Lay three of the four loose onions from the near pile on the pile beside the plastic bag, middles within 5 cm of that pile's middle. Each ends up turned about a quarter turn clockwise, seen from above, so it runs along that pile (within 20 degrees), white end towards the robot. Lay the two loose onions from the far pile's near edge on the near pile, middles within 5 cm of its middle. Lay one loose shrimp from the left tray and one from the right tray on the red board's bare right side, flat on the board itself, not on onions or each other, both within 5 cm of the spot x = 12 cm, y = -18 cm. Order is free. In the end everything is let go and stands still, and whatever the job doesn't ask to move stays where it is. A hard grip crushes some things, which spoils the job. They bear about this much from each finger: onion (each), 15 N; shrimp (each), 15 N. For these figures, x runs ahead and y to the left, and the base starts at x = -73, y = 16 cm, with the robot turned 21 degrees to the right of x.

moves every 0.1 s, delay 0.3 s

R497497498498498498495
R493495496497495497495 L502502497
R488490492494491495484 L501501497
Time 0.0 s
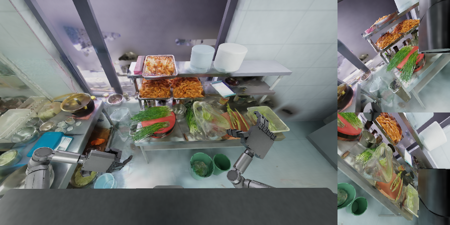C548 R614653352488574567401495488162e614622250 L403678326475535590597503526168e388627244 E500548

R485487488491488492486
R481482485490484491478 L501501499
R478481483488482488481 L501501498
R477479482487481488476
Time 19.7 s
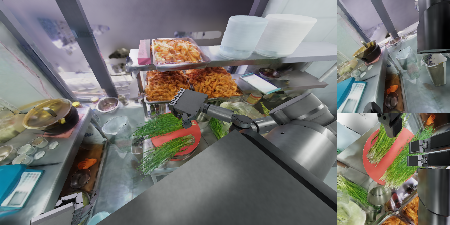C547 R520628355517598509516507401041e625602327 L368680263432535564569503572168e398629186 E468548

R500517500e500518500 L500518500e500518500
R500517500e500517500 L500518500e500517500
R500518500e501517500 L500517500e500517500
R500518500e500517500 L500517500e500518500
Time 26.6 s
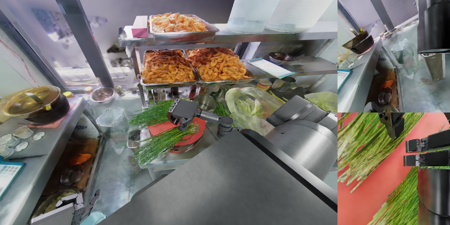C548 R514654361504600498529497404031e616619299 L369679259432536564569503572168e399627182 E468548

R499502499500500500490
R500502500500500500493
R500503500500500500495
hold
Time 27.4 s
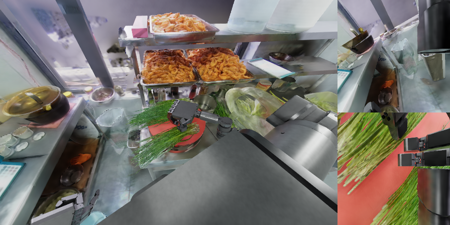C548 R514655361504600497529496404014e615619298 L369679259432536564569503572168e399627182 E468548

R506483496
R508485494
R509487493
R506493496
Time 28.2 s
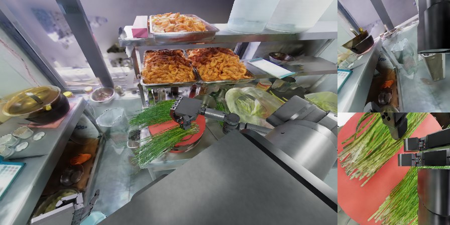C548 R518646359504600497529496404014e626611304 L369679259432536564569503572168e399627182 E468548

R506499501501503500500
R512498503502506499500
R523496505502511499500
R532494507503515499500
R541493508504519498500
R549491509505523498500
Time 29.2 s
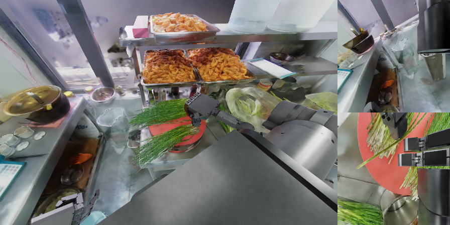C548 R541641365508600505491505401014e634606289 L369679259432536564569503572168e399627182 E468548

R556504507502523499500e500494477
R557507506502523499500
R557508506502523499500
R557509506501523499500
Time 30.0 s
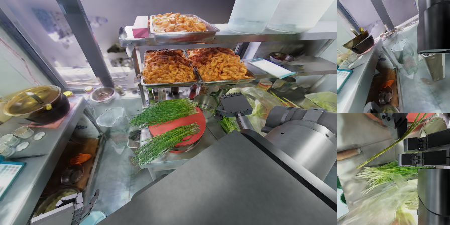C548 R590642373516599506427516434014e630606268 L369679259432536564569503572168e399627182 E468548

R544517507501525496500e476523520
R543519508501524496500
R531530506501517497500
R518540506501510498500
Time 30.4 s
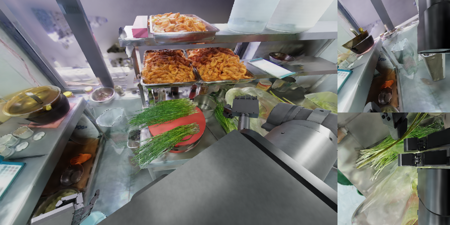C548 R612647376523597502408522468014e621614270 L369679259432536564569503572168e399627182 E468548

R511538503500506499500
R505532502500503500500
R503526501
R502521500
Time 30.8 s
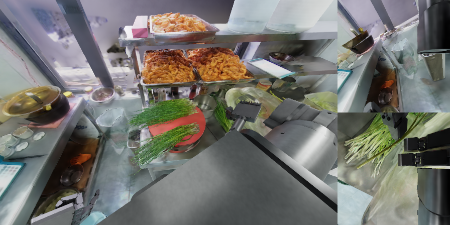C548 R624661379527596497404526490014e613621278 L369679259432536564569503572168e399627182 E468548

R502517500
R501514500
R500507500
hold
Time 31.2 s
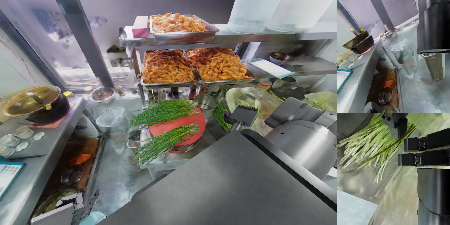C548 R626672379526596497404526492014e610622282 L369679259432536564569503572168e399627182 E468548

hold
hold
R500500500500501500507
R500499500500501500507
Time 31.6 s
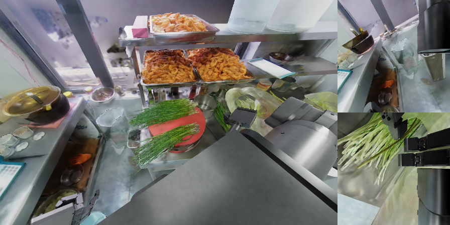C548 R626674379527596497404526492014e610622282 L369679259432536564569503572168e399627182 E468548

R500497500500500500507
R500495500500500500505
R498490500
R496485499500499500500
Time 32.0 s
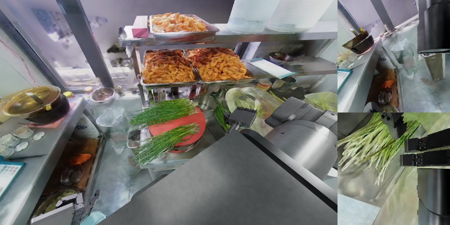C548 R626674379527596497404526492023e609623282 L369679259432536564569503572168e399627182 E468548

R493474498500497500500
R491465497500497500500
R478462496500490502500
R467461494499483504500
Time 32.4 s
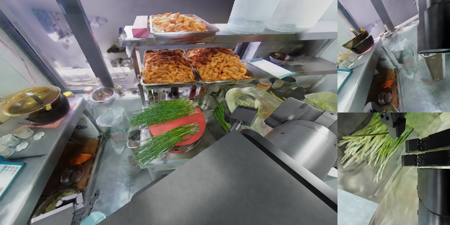C548 R625668379527596497404527491027e611622280 L369679259432536564569503572168e399627182 E468548

R462467492498478505500
R458474493498475505500
R456479492498475504500
R453480491498475504500
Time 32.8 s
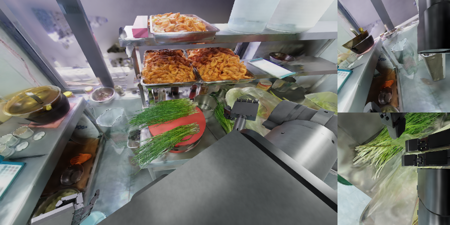C548 R614652377524597500407523472027e618616273 L369679259432536564569503572168e399627182 E468548

R449486490498476502500
R446491490498477501500e519488514
R444492491498477501500e515492520
R444492491498477500500
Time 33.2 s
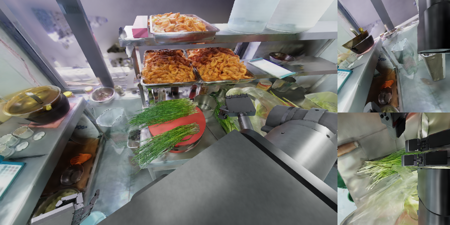C548 R592642373516599505424516437027e630606269 L369679259432536564569503572168e399627182 E468548

R444494491498477500500
R443494491499477501500
R444497489500476501500
R444500487500476501500
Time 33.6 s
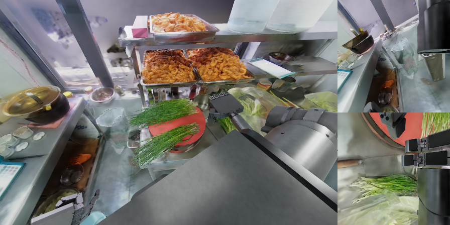C548 R567640368513599506451511414027e635603276 L369679259432536564569503572168e399627182 E468548

R446502486501476501500
R446502486501476502500e495504538
R453503489501479501500e492505537
R457502492502481500500
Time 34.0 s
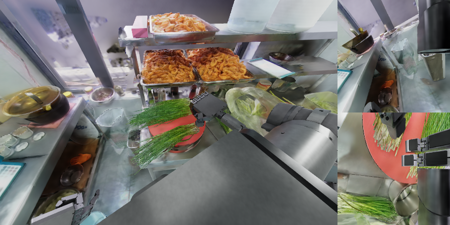C548 R541639362507599508486509401027e635605288 L369679259432536564569503572168e399627182 E468548

R467507495501485500500
R475511496501489501500
R486511500502494500500
R494511502502497499500
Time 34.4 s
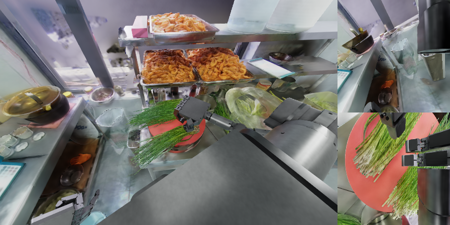C548 R521642355503600509518509402027e632607301 L369679259432536564569503572168e399627182 E468548

R498505502
R500500502
hold
hold
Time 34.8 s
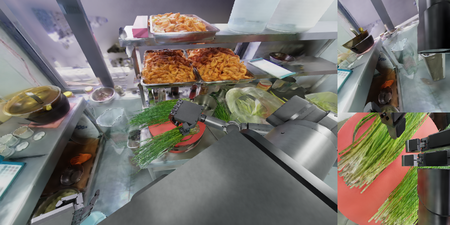C548 R515647354502600510527509404027e630606309 L369679259432536564569503572168e399627182 E468548

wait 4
R501503500
R501506500
R501511499500500501500
R501513499
R501511500
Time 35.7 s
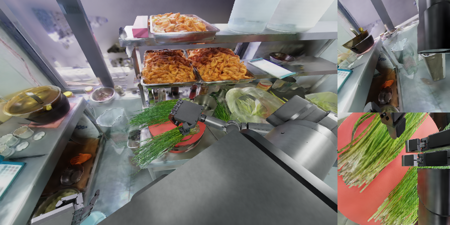C548 R516647354502599511527510404027e630605310 L369679259432536564569503572168e399627182 E468548

R501508500
R501505500
R500503500
R499502500500501500495
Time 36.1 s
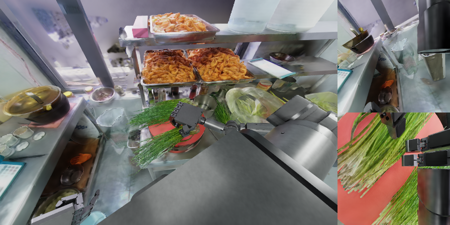C548 R516652354501599510527510404027e630604312 L369679259432536564569503572168e399627182 E468548

R500501500500501500495
R500502499500500500492
R500503500500500500493
R500502500500500500493
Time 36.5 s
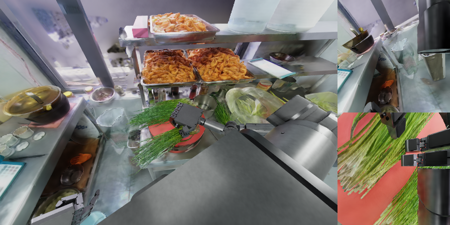C548 R516653354501599511526510404024e630605312 L369679259432536564569503572168e399627182 E468548

R500502500500500500495
hold
hold
R500497500
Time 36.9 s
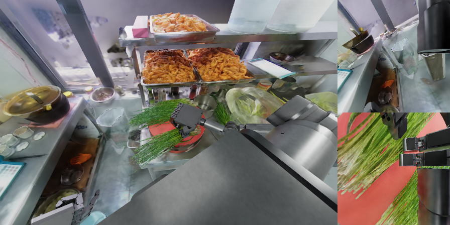C548 R516654354501599511526510404014e629605312 L369679259432536564569503572168e399627182 E468548

R501493500
R502488501
R503483502
R504483503
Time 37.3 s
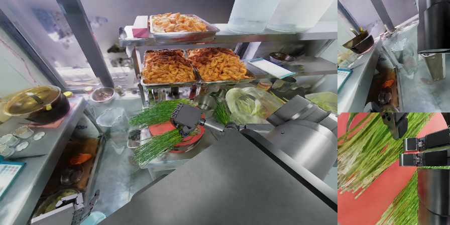C548 R516653354501599511526510404014e630605312 L369679259432536564569503572168e399627182 E468548

R506486504
R504493503
hold
hold
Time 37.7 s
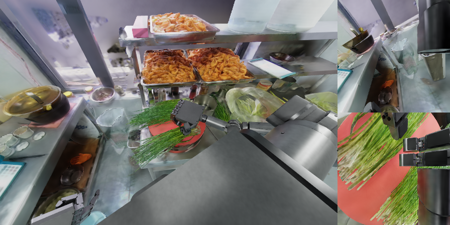C548 R518647355501599511526510404014e631604311 L369679259432536564569503572168e399627182 E468548

hold
R506499502500503500500
R511497504500506500500
R521496507500512499500
R529494511499517499500
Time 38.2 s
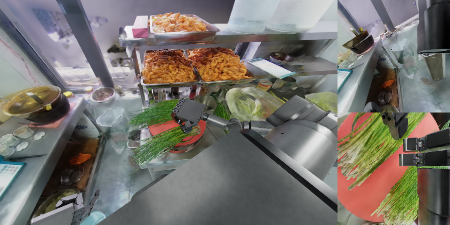C548 R519646356502599511525510404014e632603309 L369679259432536564569503572168e399627182 E468548

R537493512498521500500
R544491514499525500500
R546492515499526500500
R547493515498526500500
